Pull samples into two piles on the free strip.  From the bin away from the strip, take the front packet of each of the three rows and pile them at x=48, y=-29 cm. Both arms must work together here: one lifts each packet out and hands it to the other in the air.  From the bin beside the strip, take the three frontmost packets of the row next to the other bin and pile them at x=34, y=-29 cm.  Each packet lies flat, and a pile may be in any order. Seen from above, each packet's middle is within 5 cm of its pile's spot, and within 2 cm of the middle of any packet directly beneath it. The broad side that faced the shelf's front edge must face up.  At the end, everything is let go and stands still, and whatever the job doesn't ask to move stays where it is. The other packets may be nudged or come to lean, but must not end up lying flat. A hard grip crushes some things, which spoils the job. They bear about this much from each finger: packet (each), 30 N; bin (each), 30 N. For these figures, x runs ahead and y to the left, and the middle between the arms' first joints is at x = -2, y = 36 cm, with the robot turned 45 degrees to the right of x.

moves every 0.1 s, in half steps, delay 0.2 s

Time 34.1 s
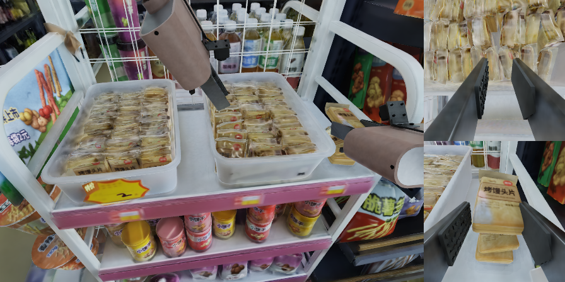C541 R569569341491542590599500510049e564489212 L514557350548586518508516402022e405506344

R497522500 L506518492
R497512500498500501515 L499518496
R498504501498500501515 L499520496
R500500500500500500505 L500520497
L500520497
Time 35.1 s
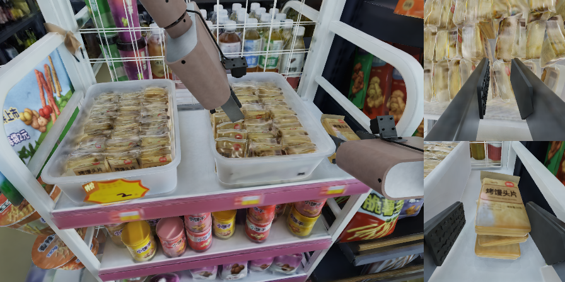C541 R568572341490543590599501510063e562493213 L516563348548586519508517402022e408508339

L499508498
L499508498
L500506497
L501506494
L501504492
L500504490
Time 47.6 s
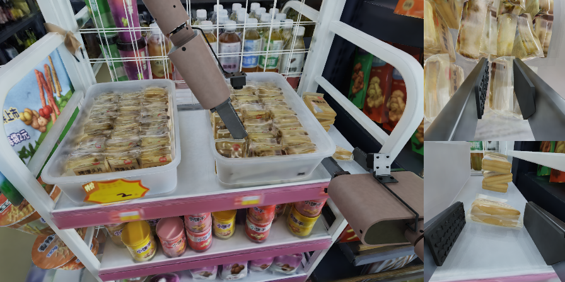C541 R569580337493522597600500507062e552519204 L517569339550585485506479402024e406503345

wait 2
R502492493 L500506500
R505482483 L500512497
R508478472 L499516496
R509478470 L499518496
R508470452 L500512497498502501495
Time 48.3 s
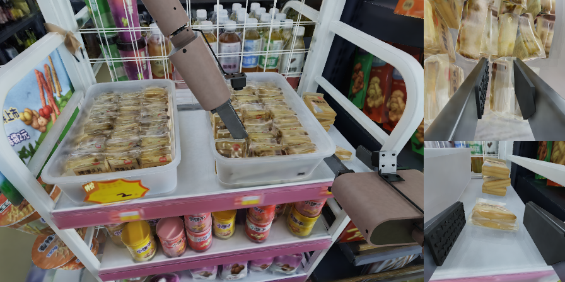C541 R569576335493521598600500507062e555518198 L518570339551585485506479402024e406504345

R508460437 L500506500498502501495
R494452423502498499500 L500500500500500500493
R484448415 L500498500500500500493
R451456418506494501500 L500488503500500500493
R422462427508490501500 L501476504500500500495
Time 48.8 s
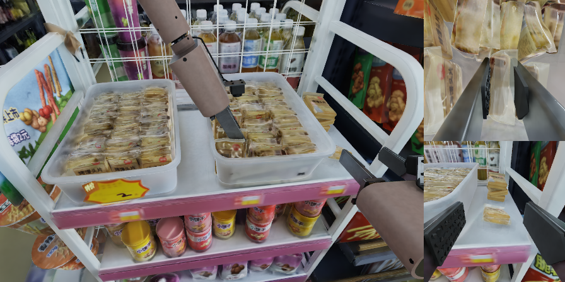C541 R567564319492520598600500508062e562514179 L517572339550585484505479402017e406503345

R406470432511490504500 L499468508500500500495
R403470438513490503500 L499464508500500500507
R403474450518490506507 L500450513
R404474462525488508507 L500436513
R413480478534490511500 L499420511496498498500
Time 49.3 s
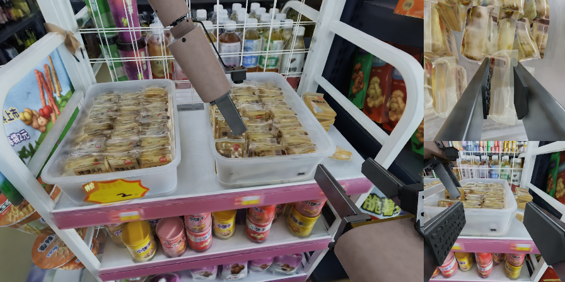C541 R541554302481505598598499519068e556520161 L517562341549585484505479402017e406499347

R414480493541490513500 L499412508493496498500
R428486500536490512500 L496432483478490495500
R440488505532492510500 L495454453464486493500
R458490506525496508500 L491472438455484493500
R468492505518496506500 L490480434452482492500
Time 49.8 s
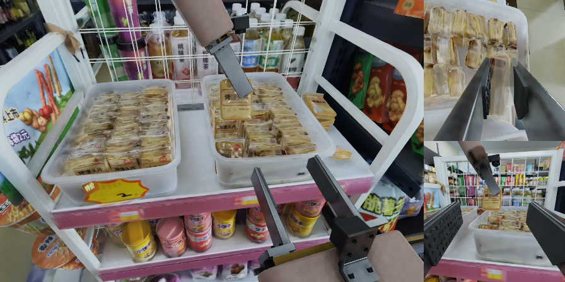C541 R522549301474472592596500528069e543534162 L517544335555579472513459410017e403499351

R485496504508498504500 L490486441458484493500
L493486447464486493500e464546506
L494490461473490496500e470528511
L494496477482494497500
L497498490490498498500
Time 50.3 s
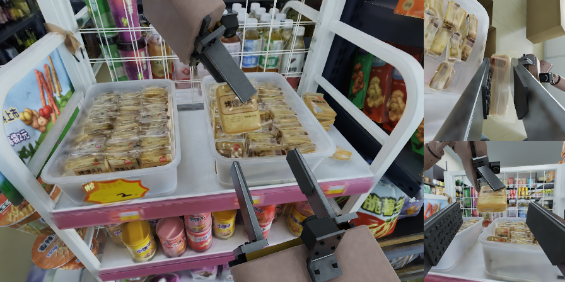C541 R520548301473466590596500529069e537539167 L515540322564563456520431430017e397509351

L497502497
hold
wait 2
R496496508
R494492518
R490486529499502498500
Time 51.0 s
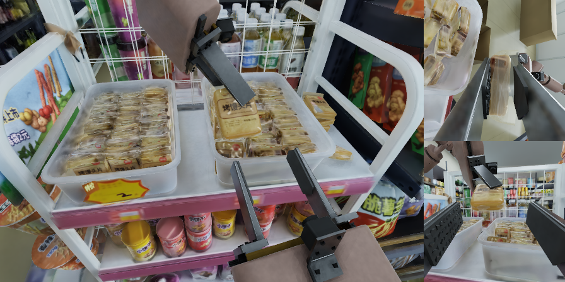C541 R519548302474466590596501528069e537539168 L515540321564562454520429432017e395511351

R488482539
R486482540
R486482540
R489486534500500500495
R490488529500500500495
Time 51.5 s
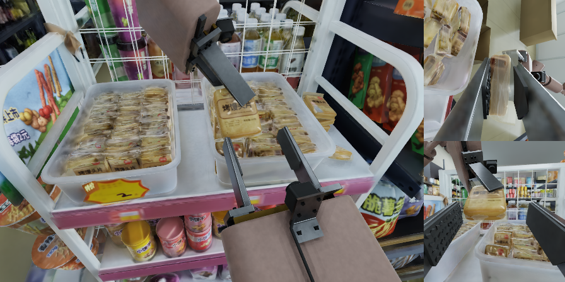C541 R517544312474467591596500527068e537540172 L515540321564562454520429432017e395511351

R494494515500500500493
R498498504502500499493
R500500500500500500493
R497498500500500500493
R500500500500500500493
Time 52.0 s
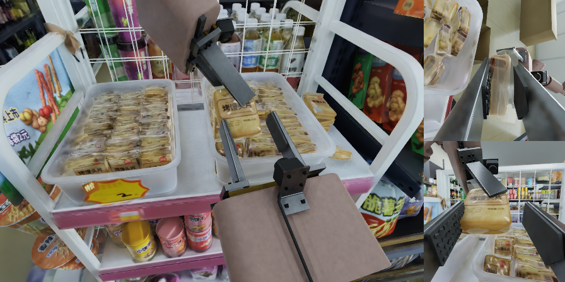C541 R515543314474467591596500527056e536540175 L515540321564562454520429432017e395511351

R500500500500500500493
R500500500500500500493
R500500500500500500493
R500500500500500500493
R500500500500500500495
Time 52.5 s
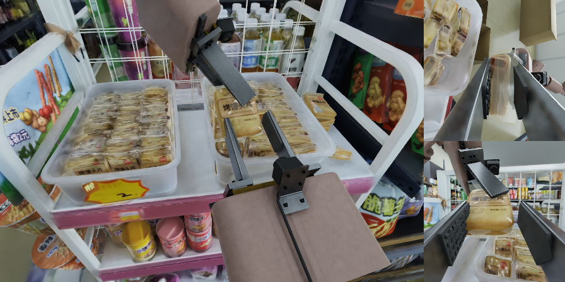C541 R515543314474467591596500527049e536540175 L515540321564561454520429432017e395511351

R500500500500500500495 L500500500501500502517
R500500500500500500507 L500500500500500500517
R502510490 L498490510500500500506
R505520481 L495480519e492476525
R520524484493502498500 L489482527507504499500e493468532
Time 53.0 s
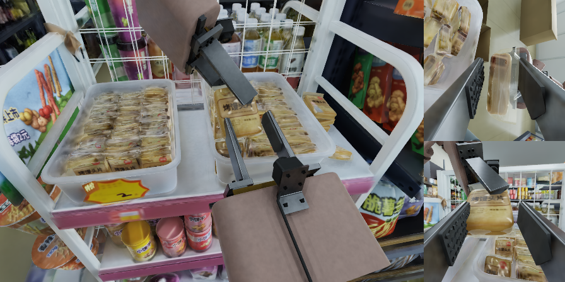C541 R515543314474467591596500528049e537540174 L514540321564562454520429433034e395510352

R533526486485504497500 L483490530516510497500
R556512508469508494500 L481510524527520498500
R575500529457512491500 L477526516536526499500
R588496539456512487500 L476532515537526498500
R592500543457510486500 L476534515537528498500
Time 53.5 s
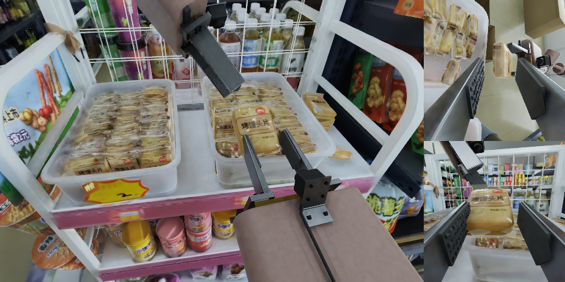C541 R526548315479488597598502522049e547530171 L510540327559569458508443419034e394504357

R599506551461508488500 L476536515538528500500
R602512559464506488500 L477534513537526498500
R603518563467506488500 L479530512534524498500
R600518566471504490500 L479528512532522497500e501518489
R582516559477502491500 L485520510523516499500e503526482
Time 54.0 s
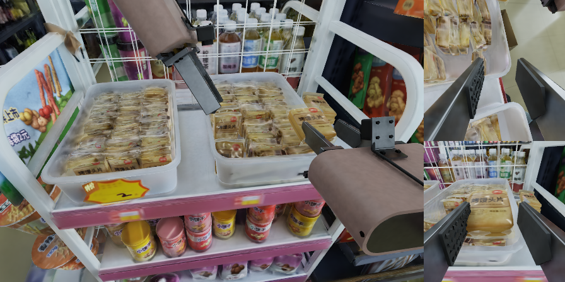C541 R551555327487526596599502513049e567502184 L504549330551580469484473405034e394502359

R569516550481502492500 L493514504514510499500
R548510536486500496500 L497506500507506499500
R529504526491498495500
R513500515 Le504510489
R502498506 Le502510490
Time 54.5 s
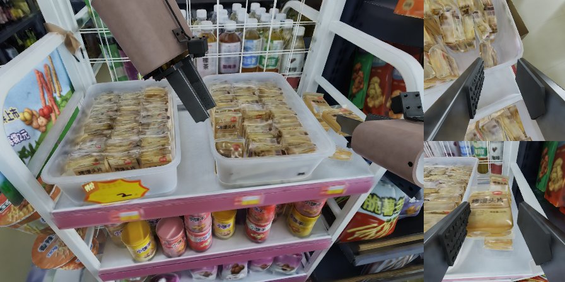C541 R569559338490542590599500511049e569483205 L501552332549583475475486404034e394505357

hold
hold
hold
hold
hold
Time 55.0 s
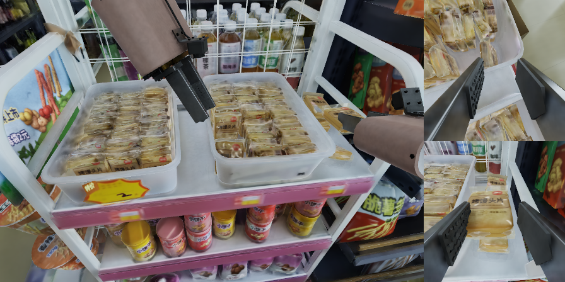C541 R569559338490542590599500511049e568482207 L501552332549583475475486404034e394506356

hold
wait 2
R500516500498502501500 L510508500500500500495
R498532501497502500500 L523516499500500500495
R497552503494500499500 L540530498498498501493
R497566503493500501500 L554540497498498501493
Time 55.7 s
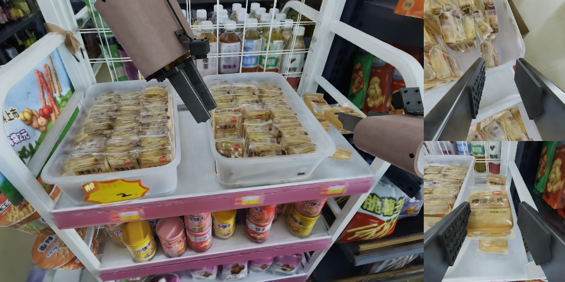C541 R569561339491543590599500510049e567483209 L503554332549584475475486404030e396505355

R498556501 L552536497500498500495
R497542500496500501500 L542530494
R496530501 L523526497
R497524503 L510524500
R498514501500500500515 L504514502
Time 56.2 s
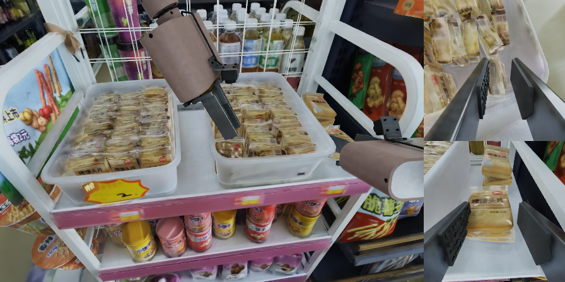C541 R569574339491547588599501510049e564489213 L514563332549584476476486404022e403503348

R497504500500500500515 L501504502
R500500500500500500505 L500506500
L499512498
L499518498
L500520497
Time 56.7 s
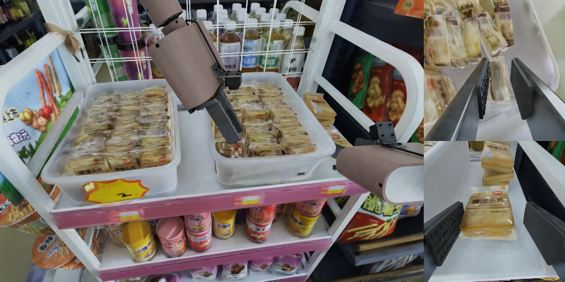C541 R569575339491547588599501510063e563491213 L515566332549583476476486404022e404504347

L500512497
hold
hold
hold
hold
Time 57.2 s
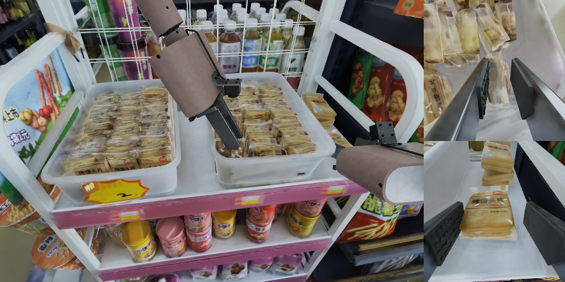C541 R569575339491547588599501510063e563491213 L515568332549584476476486404022e404505346

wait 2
R501492492 L499506498
R505482483 L499512498
R507478474 L499516498
R507474471 L499516498
R507466455 L499510498498500501495
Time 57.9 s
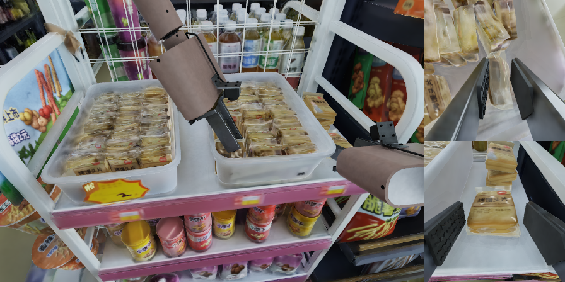C541 R568573335490547588599501511063e566487207 L515571332549584476476486404022e404506346

R506458441 L499504498498500501495
R499450426504500499500 L502498499500500500493
R484446415510500500500 L500498500500500500493
R452458416521498504500 L500486503500500500494
R427472423531496506500 L501474504500500500495
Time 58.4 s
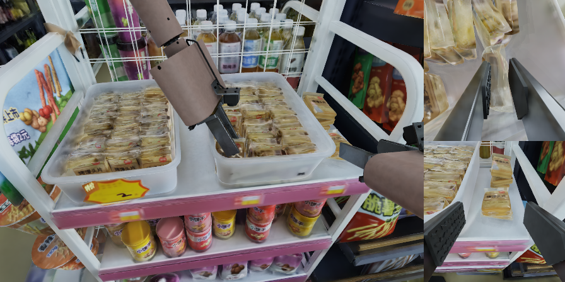C541 R564559319489541591599499513063e570489187 L514572331549584475476485404017e404506346

R413486422533494509500 L502466506500500500495
R405490425534494511500 L502464506500500500507
R407492439539494512507 L502448506
R408500451538492515507 L502434509
R417492475541492516500 L505420509499498498500
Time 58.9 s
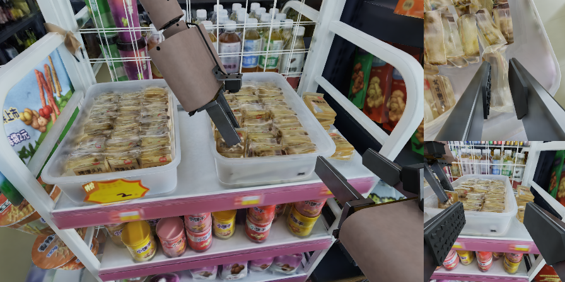C541 R541552303480507598598498520068e560513163 L515561332548584475476485404017e405501348

R422486494544492513500 L505412509494494499500
R436484503539492512500 L505432496480484498500
R444484507533492512500 L503458482467476498500
R461488506525496508500 L500478474460472499500
R474492506517498505500 L500482472459468500500
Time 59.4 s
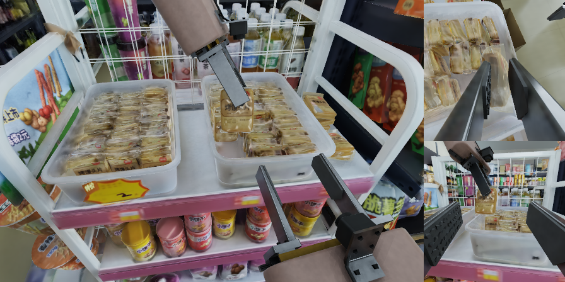C541 R525549301474474593596499527069e545533162 L516545331552579469487472405017e404498351

R487496503508498504500 L500486472460468499500e468542511
R497500503 L500486472459470497500e463544512
L497490477463474499500
L498490478469476500500
L499492483479482499500
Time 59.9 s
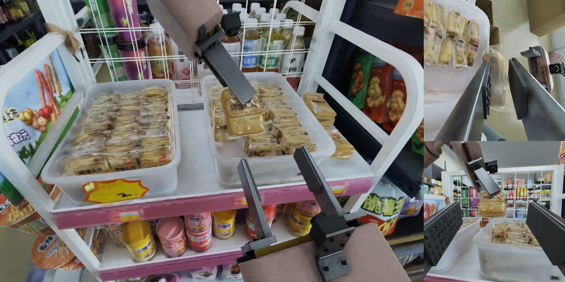C541 R522548302474466590596500528069e539538168 L516541324563565459513438423017e397507352

L498498488486488499500
L499498496493494501500e488502510
Le494490515
hold
hold
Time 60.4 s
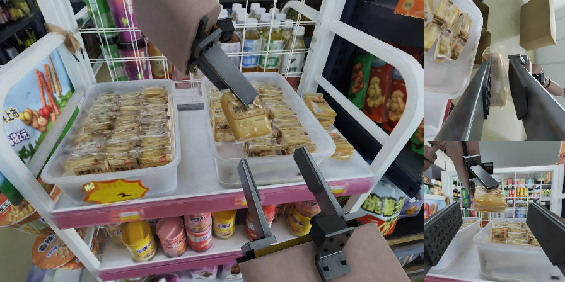C541 R522548302474466590596500528069e539538168 L516540321568560458521430432017e394513351

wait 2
R496496511
R494492521
R490488529
R488486539
R487484541
